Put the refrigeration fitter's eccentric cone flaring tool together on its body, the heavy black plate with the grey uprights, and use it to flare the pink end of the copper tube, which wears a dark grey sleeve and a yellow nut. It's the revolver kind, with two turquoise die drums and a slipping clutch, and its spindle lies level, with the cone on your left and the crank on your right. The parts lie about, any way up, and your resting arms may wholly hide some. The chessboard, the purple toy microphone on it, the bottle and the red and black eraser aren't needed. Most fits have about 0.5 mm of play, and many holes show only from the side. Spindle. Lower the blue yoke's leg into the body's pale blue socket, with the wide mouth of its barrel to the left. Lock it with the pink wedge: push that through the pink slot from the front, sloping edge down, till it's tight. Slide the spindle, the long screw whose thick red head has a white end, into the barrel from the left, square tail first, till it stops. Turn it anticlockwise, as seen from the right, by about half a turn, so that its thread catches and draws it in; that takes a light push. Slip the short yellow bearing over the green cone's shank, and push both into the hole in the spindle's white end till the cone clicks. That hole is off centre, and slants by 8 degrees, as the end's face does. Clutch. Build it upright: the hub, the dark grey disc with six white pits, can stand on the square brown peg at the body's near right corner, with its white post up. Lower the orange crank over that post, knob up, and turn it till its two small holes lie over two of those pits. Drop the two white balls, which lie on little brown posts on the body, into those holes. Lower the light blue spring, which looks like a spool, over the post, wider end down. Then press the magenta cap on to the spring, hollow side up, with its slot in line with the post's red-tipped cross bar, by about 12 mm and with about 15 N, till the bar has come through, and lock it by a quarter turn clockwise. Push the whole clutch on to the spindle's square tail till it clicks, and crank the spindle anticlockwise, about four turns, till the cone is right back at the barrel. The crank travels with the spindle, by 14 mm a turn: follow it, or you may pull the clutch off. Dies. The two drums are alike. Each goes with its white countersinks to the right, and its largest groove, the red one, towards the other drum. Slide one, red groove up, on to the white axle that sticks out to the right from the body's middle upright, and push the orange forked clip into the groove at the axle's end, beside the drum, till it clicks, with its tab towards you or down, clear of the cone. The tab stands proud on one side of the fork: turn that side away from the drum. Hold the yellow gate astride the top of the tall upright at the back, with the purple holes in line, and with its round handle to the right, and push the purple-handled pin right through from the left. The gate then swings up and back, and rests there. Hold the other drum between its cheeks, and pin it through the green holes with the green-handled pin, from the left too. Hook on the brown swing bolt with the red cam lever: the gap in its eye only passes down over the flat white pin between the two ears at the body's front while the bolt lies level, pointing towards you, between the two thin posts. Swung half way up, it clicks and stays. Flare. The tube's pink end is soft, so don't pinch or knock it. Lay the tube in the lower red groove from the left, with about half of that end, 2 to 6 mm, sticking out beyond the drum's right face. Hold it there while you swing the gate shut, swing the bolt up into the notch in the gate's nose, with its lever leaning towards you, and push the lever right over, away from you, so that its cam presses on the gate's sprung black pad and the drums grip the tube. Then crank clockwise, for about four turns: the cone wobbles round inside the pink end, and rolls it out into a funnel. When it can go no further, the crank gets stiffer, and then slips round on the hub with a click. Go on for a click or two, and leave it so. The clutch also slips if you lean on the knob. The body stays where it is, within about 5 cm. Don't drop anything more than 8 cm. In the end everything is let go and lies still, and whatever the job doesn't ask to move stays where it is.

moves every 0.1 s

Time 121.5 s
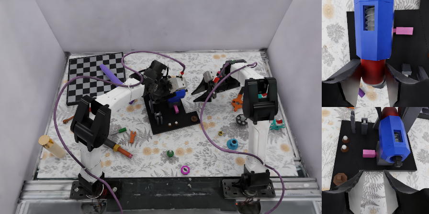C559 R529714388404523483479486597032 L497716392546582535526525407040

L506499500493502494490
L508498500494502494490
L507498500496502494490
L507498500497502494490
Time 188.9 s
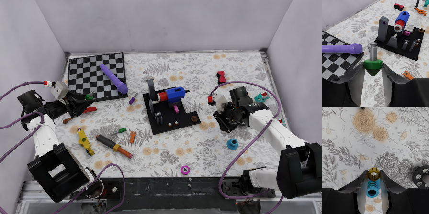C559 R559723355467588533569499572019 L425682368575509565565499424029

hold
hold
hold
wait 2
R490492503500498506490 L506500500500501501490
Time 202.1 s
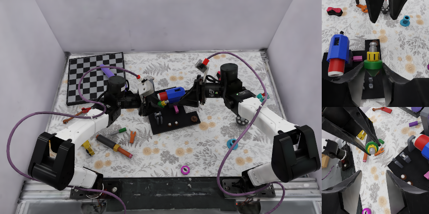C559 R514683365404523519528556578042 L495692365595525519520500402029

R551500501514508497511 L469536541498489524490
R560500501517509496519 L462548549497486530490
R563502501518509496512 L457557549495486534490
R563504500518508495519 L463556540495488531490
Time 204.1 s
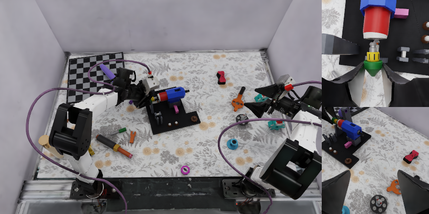C559 R581683369423509564564499577080 L482718387570564533536508407029

R500497501
R501498502
R500499501
hold
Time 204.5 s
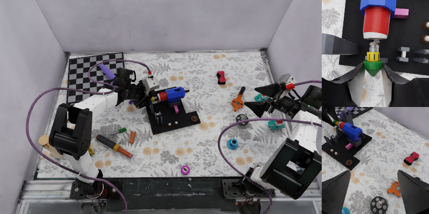C559 R581682369423508563563499577080 L482718387570564533536508407029

hold
hold
R500502499
R499503499
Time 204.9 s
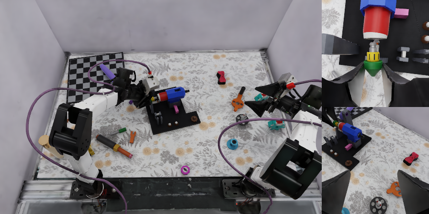C559 R581681369423508563563499577080 L482718387570564533536508407029

R499503499
R499503499 L503500500498500501490
R499503499 L506500501497500501490
R499502499 L508500502496500501490
R499502499 L506501500496499501490
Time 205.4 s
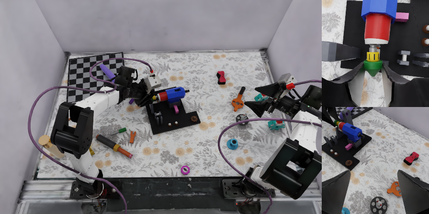C559 R581682369423508563563500577080 L484717388570564532535509407029

L504502498496499501490
L505502498496498501490
L505502499496498501490
L503502499496498501490
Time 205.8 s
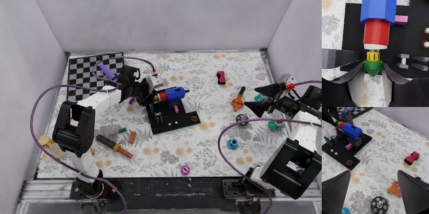C559 R581682369423508563563500577080 L486717389570565531534508406029

L500502498497498500490
L498503498497498500490
L498502498497498500490
L499502498497498500490
L498502498497498500490
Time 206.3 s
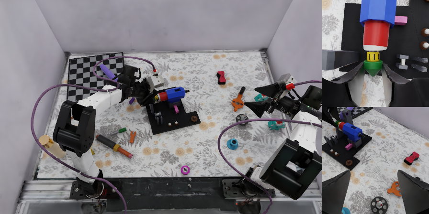C559 R581682369423508563563500577080 L486717389569565531534507406029

L499502498
hold
hold
hold
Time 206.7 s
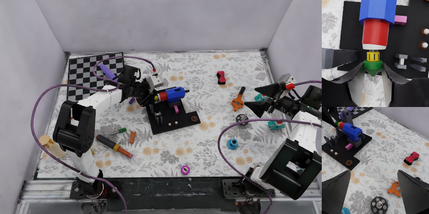C559 R581682369423508563563500577080 L486717388569566530536505407029

L501500501499500500490
L502500501497500499490
L505499502
L507498503
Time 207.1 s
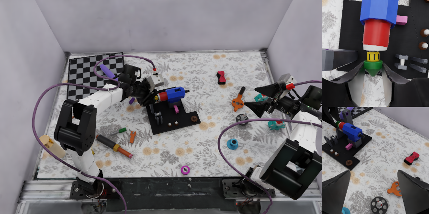C559 R581682369423508563563500577080 L486718389569567529537503407029

L510497503
L513496503501501499490
L515495502501502498490
L516493502502502498490
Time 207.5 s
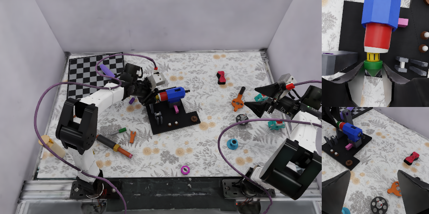C559 R581682369423508563563500577080 L487718389568567529538502407029

L517492502503503497490
L518491502503504496490
L519490503504505496490
L521489503505505495490
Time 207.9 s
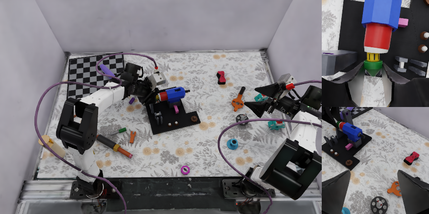C559 R581682369423508563564500577080 L487718389567568529539501408029

L521489503505506495490
L521490503505506495490
L520490503505506495490
L520490503506506495490
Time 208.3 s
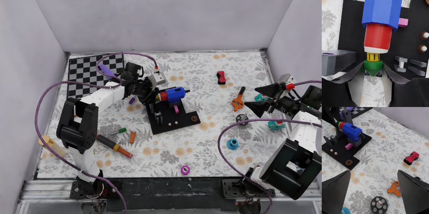C559 R581682369423508563564500577080 L487718389567569528539500408029

L516492503505504496490
L512494504505503497490
L511494504505503497490
L511494504505503496490
L512494504505503496490
L512494504505503496490
L512494504505503496490
L512494504505503496490
L511494504505503496490
L511494504505503497490
L511494504505503497490
L511494504505503497490
L511494504505503497490
L511494504505503497490
L511494504505503497490
L506496502503502497490
L501498500502502498490
L501498500502502498490
L498499499501501499490
L496500498
L493501497500500500490
L492501496
L493500495500503499490
L493500494500505497490
L496499495500505497490
L499499494499504497490
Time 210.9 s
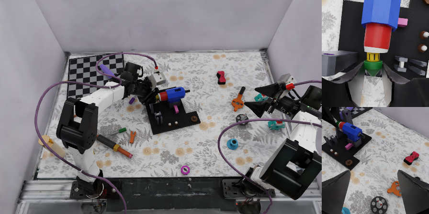C559 R581682369423508563564500577080 L487718389568568528537501407029

L500500494499504498490
L499500495499503498490
L499500495499503498490
L499500495499503498490
L499500495499503498490
L499500495499503498490
L499500495499503498490
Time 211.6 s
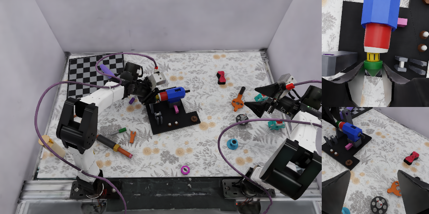C559 R581682369423508563564500577080 L487717389568568528537501407029

L499500495498502498490
L499501495
L499501495
L496503497
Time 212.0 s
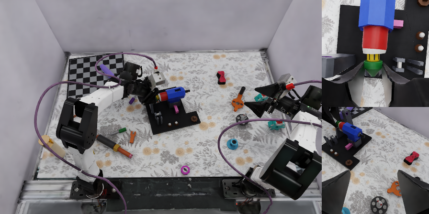C559 R581682369423508563564500577080 L488717389571566525534500406029

L496503498
L496502498
L497502498
L498502498
L498502498
L497501498
L497501498
L498501498
L498501499
L498501499
L498501499
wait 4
L496500501500498501490
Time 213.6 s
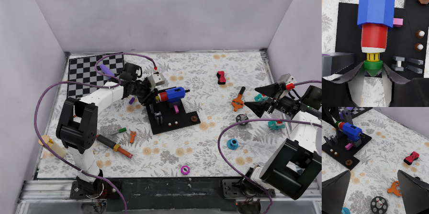C559 R581682369423508563564500577080 L487718388570567525534499406029

L493500502501496501490
L494498504502496500490
L495498503502497500490
L497498503
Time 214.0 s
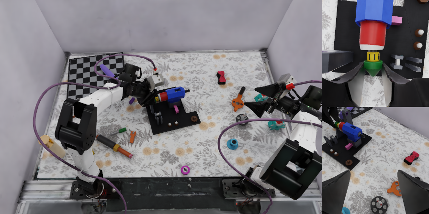C559 R581682369423508563564500577080 L487718387570567525535499406029

L498499504
L498498504
L498499504
L498499504
L498499504
